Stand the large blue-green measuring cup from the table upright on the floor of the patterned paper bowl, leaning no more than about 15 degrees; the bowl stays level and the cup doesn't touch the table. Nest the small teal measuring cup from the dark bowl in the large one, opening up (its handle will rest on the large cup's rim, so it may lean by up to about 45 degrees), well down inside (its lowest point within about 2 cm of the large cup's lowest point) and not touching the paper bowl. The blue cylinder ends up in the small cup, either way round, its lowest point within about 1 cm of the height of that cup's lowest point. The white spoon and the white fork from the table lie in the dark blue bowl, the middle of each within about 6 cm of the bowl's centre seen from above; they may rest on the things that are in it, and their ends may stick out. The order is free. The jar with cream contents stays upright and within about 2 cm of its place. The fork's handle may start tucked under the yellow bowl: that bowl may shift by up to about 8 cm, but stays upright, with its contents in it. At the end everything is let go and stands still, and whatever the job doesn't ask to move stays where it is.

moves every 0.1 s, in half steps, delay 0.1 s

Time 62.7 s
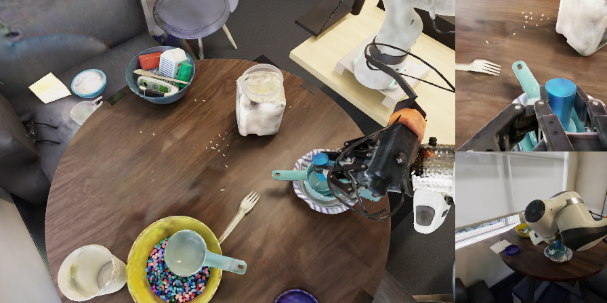C562 R546633312436566540552499585030e616552396

R489490501504502507490
R489488501504502507490
R489488501502504507490
R492490500501504504490
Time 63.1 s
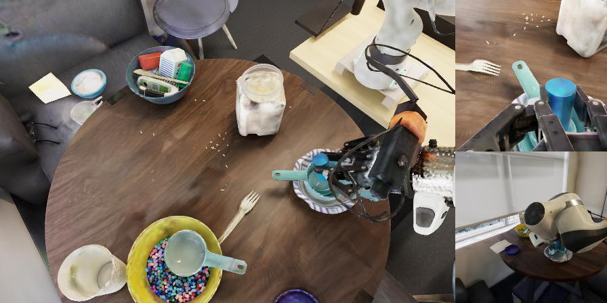C562 R546633312435564541552498586030e616552395

R495494496
R495496495
R497500495
R497502497
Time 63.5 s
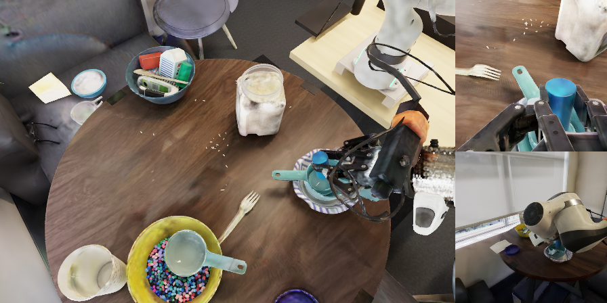C562 R545631312434563542553498585030e616553395

hold
hold
hold
hold
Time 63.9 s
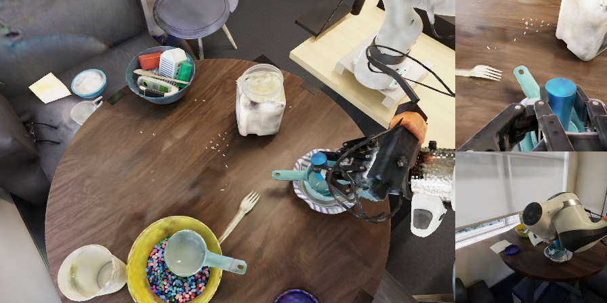C562 R545632312435563542553499585030e615553394

hold
R509516498
R511528497
R516538496
R511532497
R511530499502498501490
R509526498
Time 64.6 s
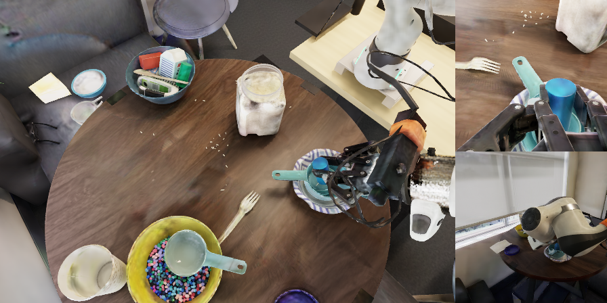C562 R547636311435563543554499584030e614554392

R509524498
R509520498
R509518498
R509518498
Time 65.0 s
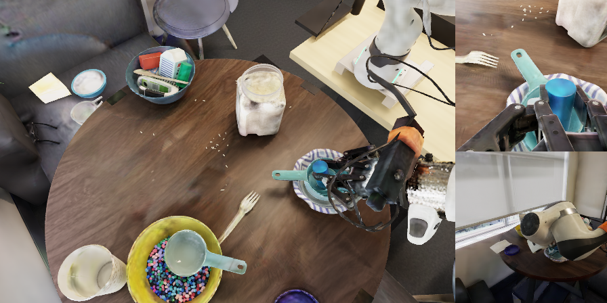C562 R547639310435563543554498584030e614555391

R509520498
R507520498
R506516500
R504512501
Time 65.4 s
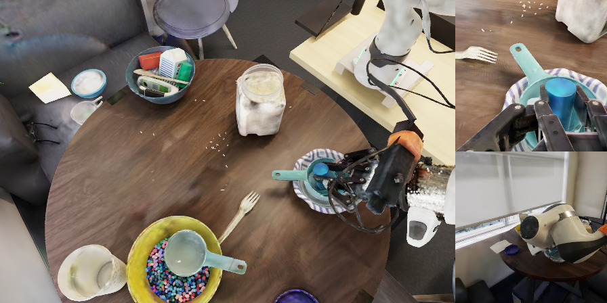C562 R548641310435563543554498584030e614556390

R502508501
R502506501
R502504501500496500514
R502504501500496500511
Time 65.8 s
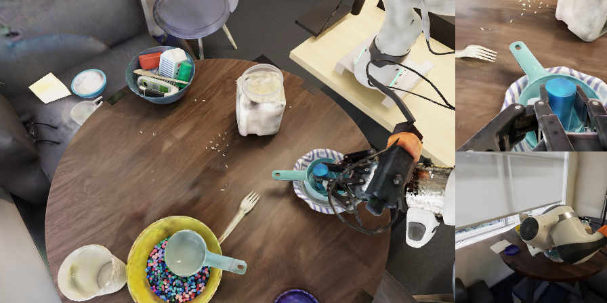C562 R548642310435563543554498584030e614556390

R502504501498496499511
R502504501498498499510
R499502504
R498498506
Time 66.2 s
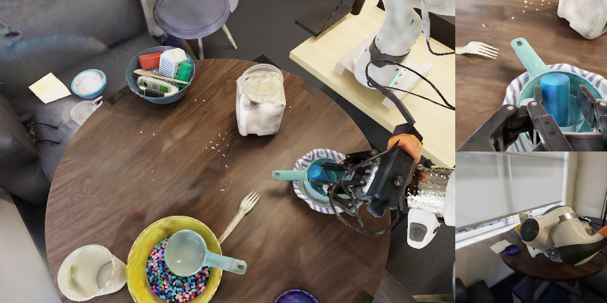C562 R549643309435563543553498585041e614556390

R501496504
R501494504
R503494503
R503498503
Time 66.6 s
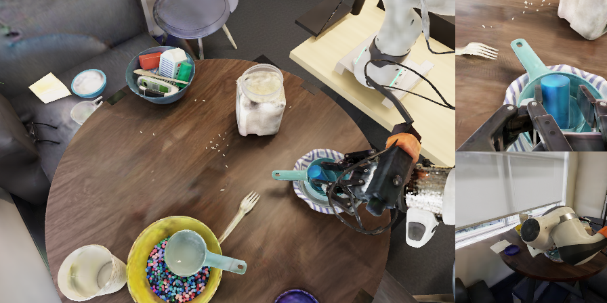C562 R548642310435563542553498585041e614556390

hold
hold
hold
hold
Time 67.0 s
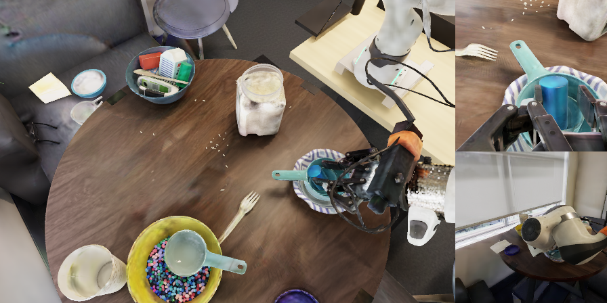C562 R549642310434563542553499585041e615555391

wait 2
R513470491
R524440482498504499500
R521430479490518497500
R512430480483530495500
R497452482479542494505
R483472487477546494505
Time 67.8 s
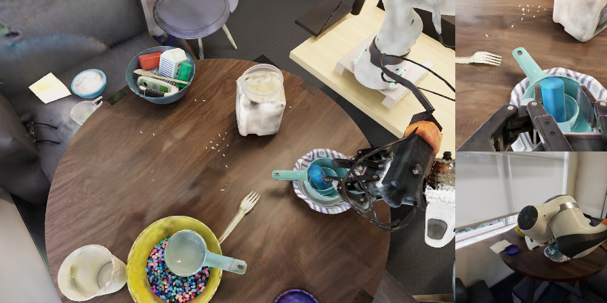C562 R551633308437566542559505581042e616555391

R477492487476550491500
R475506485476550491500
R473514484476552491500
R471516484476552491500
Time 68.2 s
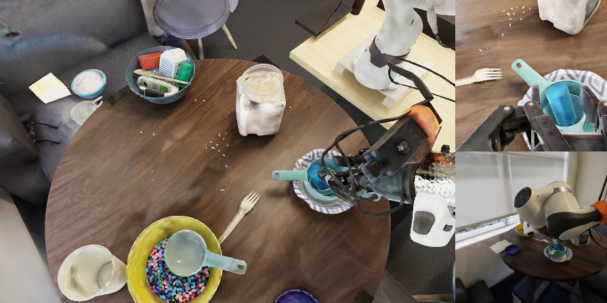C562 R548630307449574544575514564046e613556390

R471516484476550491500
R473514484474550489500
R473514484474550489500
R473512484474550489500
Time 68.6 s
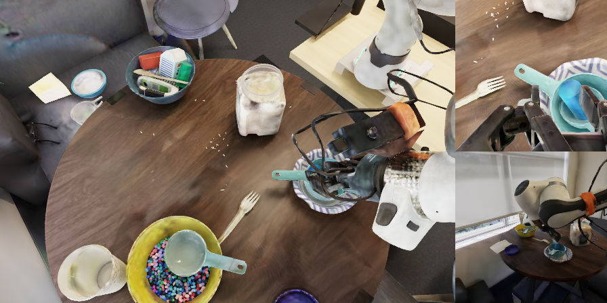C562 R544631306461582543589520542046e609559388

R473512484474550490500
R473514484474550490500
R472516482474548490500
R471516479474548490500
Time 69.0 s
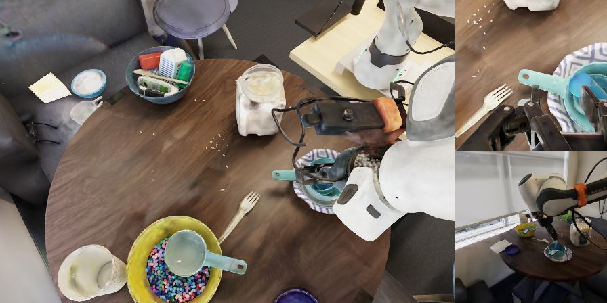C562 R540632306474589538596521516046e605561388

R469518479472546490500
R467518478472546490500
R464518480472546490500
R464518481471546492500
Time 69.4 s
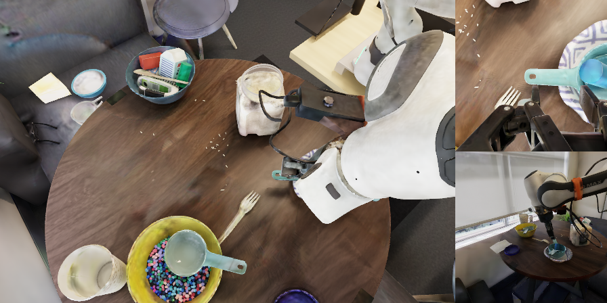C562 R536633305485594529598519490046e602561389

R464518480471546492500
R466516482471546492500
R465518484472546490500
R464518488474546490500
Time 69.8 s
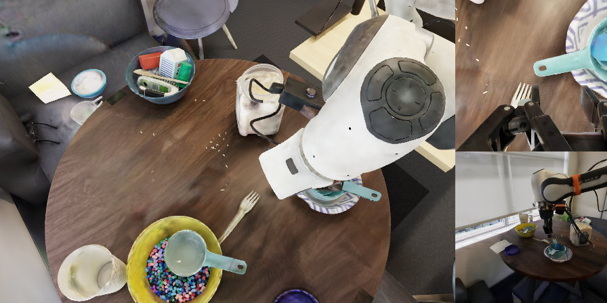C562 R530634302493598516592513464046e598561392

R455522489474544490500
R447524489476542491500
R443532488483530493500
R447538487491516493500
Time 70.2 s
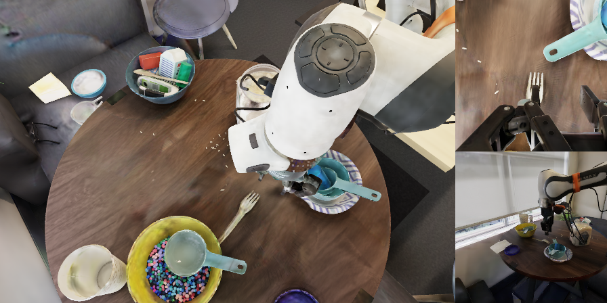C562 R522635301498600503582504443046e595562394

R453542483495506495500
R469534479
R477534477
R483534479
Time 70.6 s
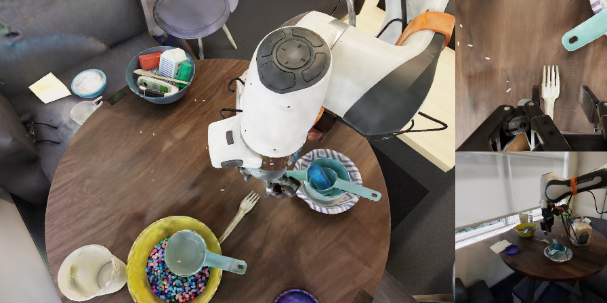C562 R516638301498600501579502438046e592564393

R487534480
R486534482
R488532484
R487532486
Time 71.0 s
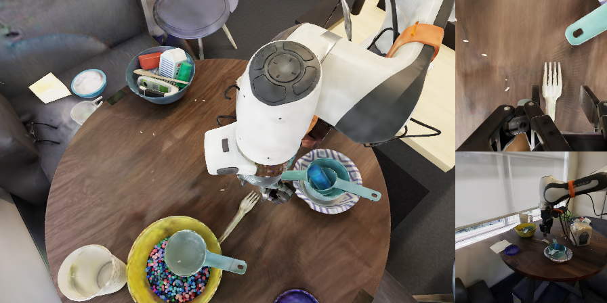C562 R514642300498600500579501438046e591566392

R487530486
R489530487
R491524487
R493520490
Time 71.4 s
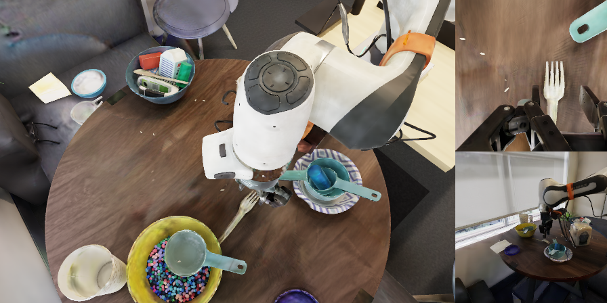C562 R513644299498600500579501438046e590567391

R493516490
R493512490
R494512490
R494512492
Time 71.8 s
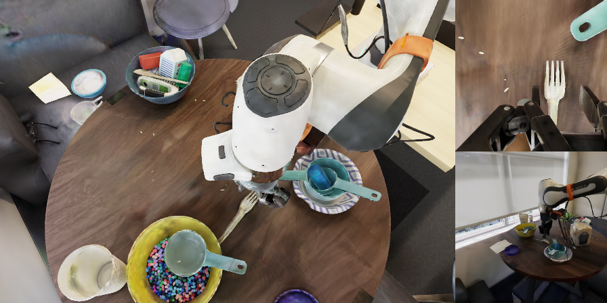C562 R513645299498600500579501438046e590568391

R496512493
R499510496
R502504499
R503498503
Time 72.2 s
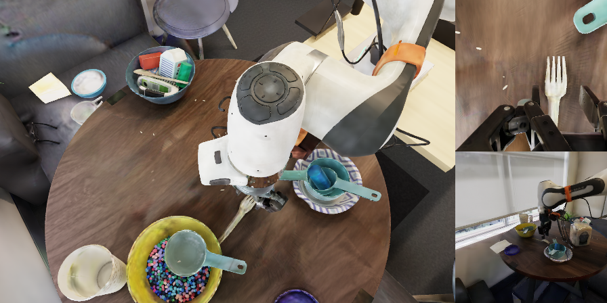C562 R512647297499600500579500438046e588570390

R505494504
R505494504
R503496503
R503500503
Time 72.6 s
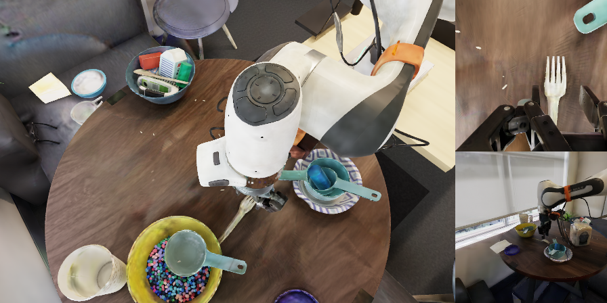C562 R512647297500600500579500439046e588571389

R503500503
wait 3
R499514502
R500526500
R498534499
R497538497
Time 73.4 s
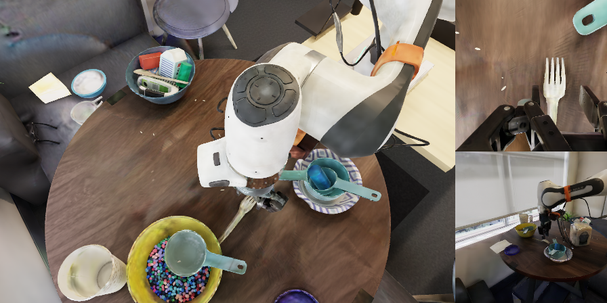C562 R513648298501600500579500439046e588571389

R493534494
R491530493
R490526493
R490522493
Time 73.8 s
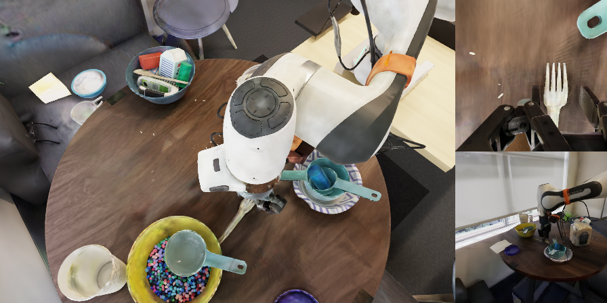C562 R513651298502600501579499439046e587572389

R490522493
R490524491
R491520493
R491516493
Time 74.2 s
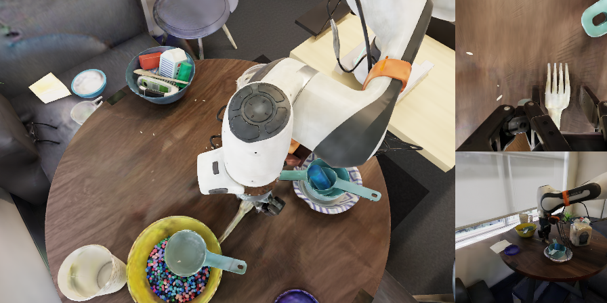C562 R512654297502600501579499439046e587573388

R491512493
R491510493
R491508493
R491508493
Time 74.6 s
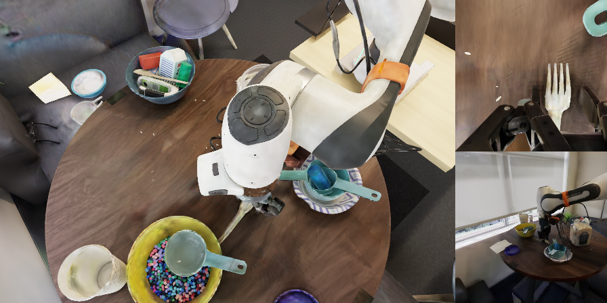C562 R512654297502600501579499439046e587573388

R495508496499502504460
R496506501501502502460
R498504501501502502460
R498502501501502502469
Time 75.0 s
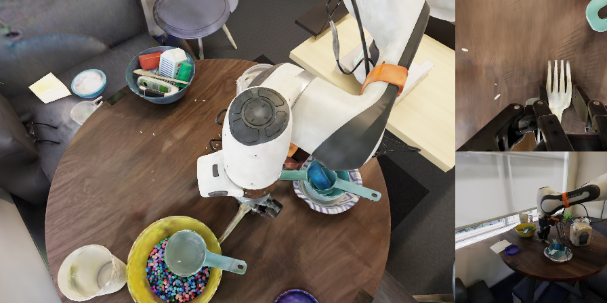C562 R512655296501600500579499439026e586573388

R498500501501502502480
R499500502501502502480
R499500502501502502480
hold
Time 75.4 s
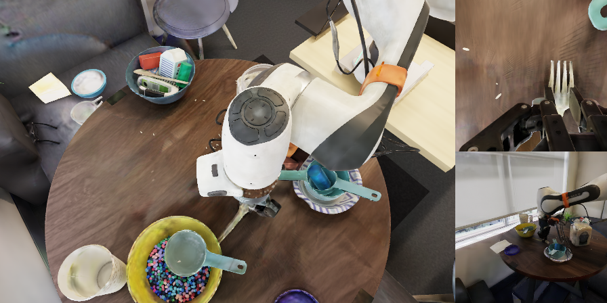C562 R511655296501600500579499439021e586573388

hold
hold
hold
hold
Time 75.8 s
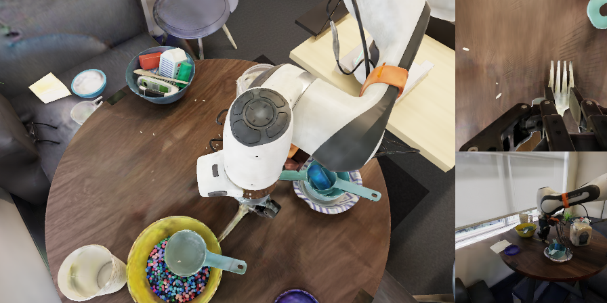C562 R511655296500600500579500438021e587573388

hold
hold
hold
hold
